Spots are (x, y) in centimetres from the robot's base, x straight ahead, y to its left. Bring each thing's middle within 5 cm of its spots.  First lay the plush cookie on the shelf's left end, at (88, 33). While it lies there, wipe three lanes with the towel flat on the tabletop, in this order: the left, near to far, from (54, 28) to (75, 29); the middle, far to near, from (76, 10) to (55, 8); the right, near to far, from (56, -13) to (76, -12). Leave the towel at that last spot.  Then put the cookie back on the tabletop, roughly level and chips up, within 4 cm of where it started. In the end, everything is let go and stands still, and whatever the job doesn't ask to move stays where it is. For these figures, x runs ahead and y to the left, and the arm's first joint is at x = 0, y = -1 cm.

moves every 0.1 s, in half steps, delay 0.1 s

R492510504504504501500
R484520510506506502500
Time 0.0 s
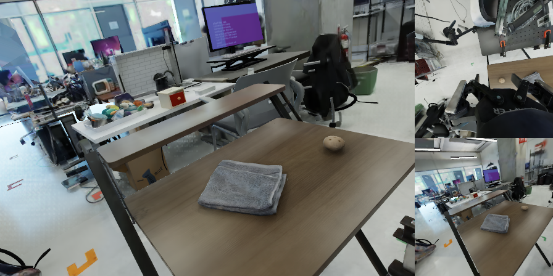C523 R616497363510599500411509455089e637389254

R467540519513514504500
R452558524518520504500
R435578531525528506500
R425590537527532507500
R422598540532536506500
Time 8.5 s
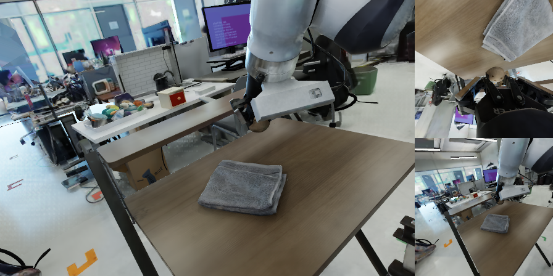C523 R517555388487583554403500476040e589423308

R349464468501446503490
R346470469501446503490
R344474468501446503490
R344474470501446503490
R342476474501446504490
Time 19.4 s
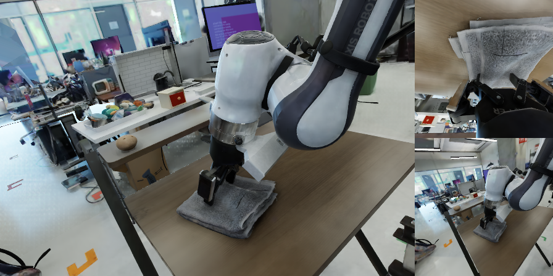C523 R490586364471594520438498422083e581450317

R550542352488550486500e420454396
R551542355488552486500e428460397
R551542355488552486500
R551542363487544487500
R552542374490536486500
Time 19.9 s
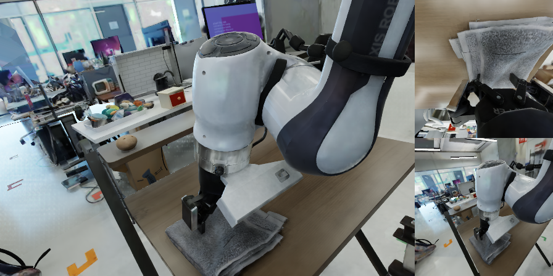C523 R488586344480595524418497443082e568441300

R542542411492526487500
R530542440491516489500
R516540484495510490500
R501540517498506493500
R480540548501504496500
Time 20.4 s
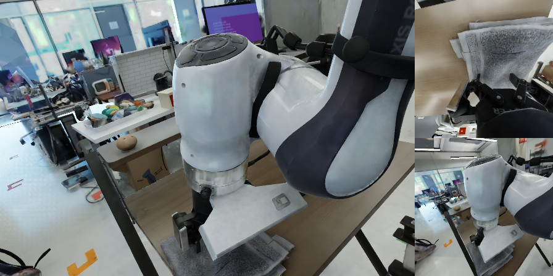C523 R488586334485596524411498454082e564439293

R459540579505502497500
R446540602506500500500
R438540612508500501500
R435542616508498501500
R433542615508498501500
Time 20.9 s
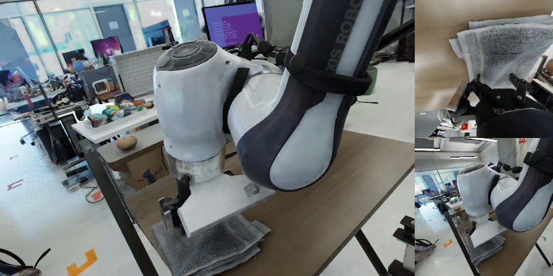C523 R480586348484595529410498456082e564446297

R431542614508498501500
R431542614508498501500
R436542607508498501500
R440542600508498501500
R453542581506498500500
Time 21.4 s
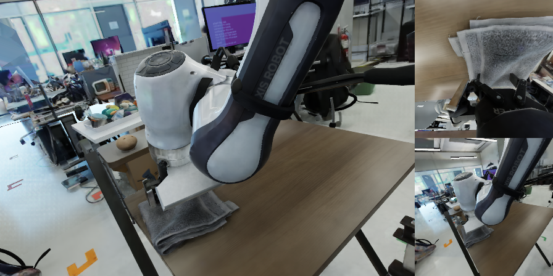C523 R467586367482592534410499456082e564461302

R463542564
R481542540
R493542523
R503542511
R510542503
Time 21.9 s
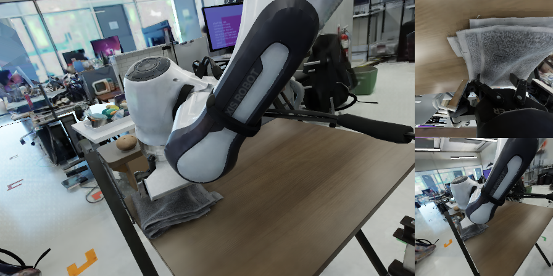C523 R460586377481591538410499456082e564474303

R513542500
R516542497
R516542495
R516542495497496497500
R516542495497496497500
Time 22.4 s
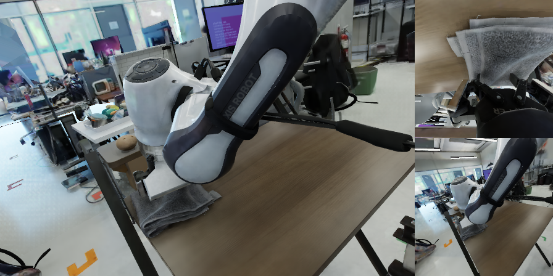C523 R459586378481590538410499456082e564476303

R527542500497496497500
R539542509495496496500
R562542524495496496500
R584544538496496494500
R614544552494498492500
R634546558493498489500
R651546560492498487500
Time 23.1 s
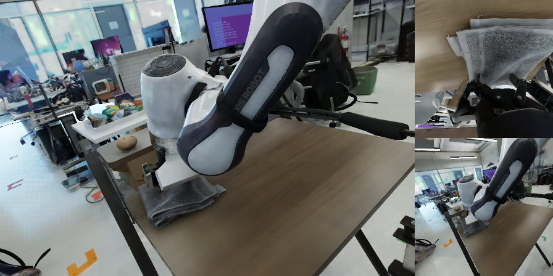C523 R464586385478590539410497456082e567475307

R656546557492498487500
R655546548490496486500
R651546541490496486500
R637546526490496486500
R623546515491496489500
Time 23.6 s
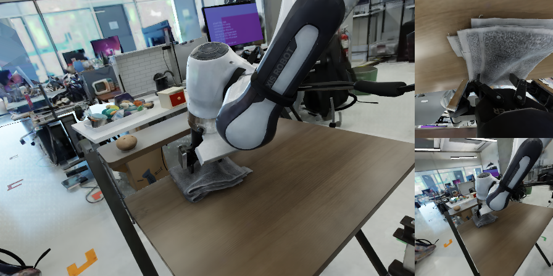C523 R483586400479590538410497457082e574469315

R613546490491496489500
R608546472491496489500
R605546442490496486500
R609546422488496486500
R618546395485498482500
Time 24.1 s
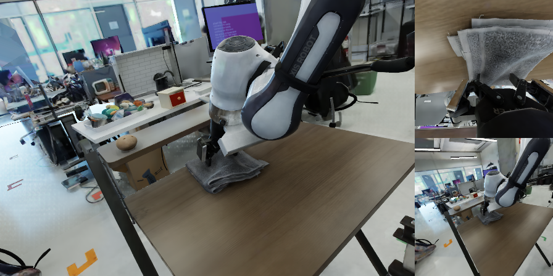C523 R494586404477590537411496455082e579464319

R627546375483502482500e498408480
R634546359481504481500e494404473
R638546347479504481500
R641546340479504481500
R642544336476504482500
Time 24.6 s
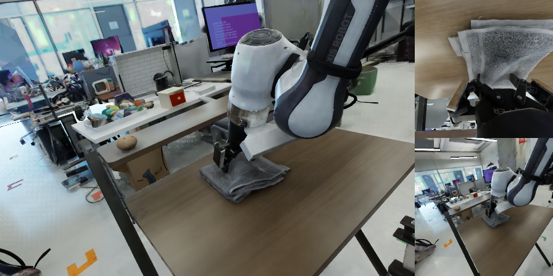C523 R505586391479592534412497453082e579451316

R642544336476504482500
R642544336476504482500
R635544344478504482500e490442461
R629544350480504483500e486452460
R614542369482504484500
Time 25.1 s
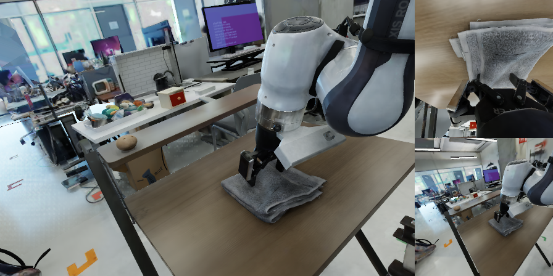C523 R519586373482595527412497453082e579439311

R600542385484504484500
R582542411485506487500
R567542431489506488500
R558540445489506488500
R551540453491504489500
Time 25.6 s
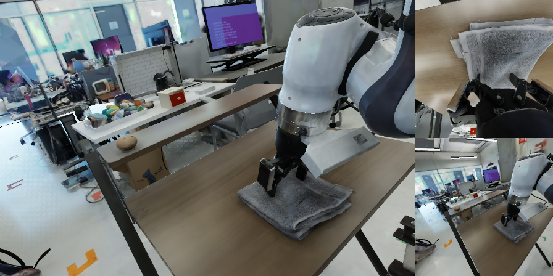C523 R527586363485596524412498453082e578434307

R548540455490504491500
R548540457490504491500
R548540457490504491500
R548540457490504491500
R557540466490504491500
R569540474490504491500
R592540494490504491500
R615540514491504489500
R640542535493502489500
R652542550493500489500
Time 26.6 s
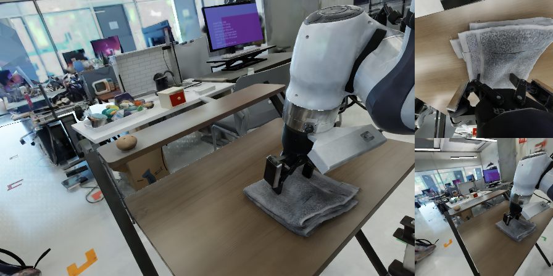C523 R532586365486596523411498455082e581433309

R657540555492498491500
R654540556492498491500
R650540555492498493500
R644540555492496493500
R632540553492496491500
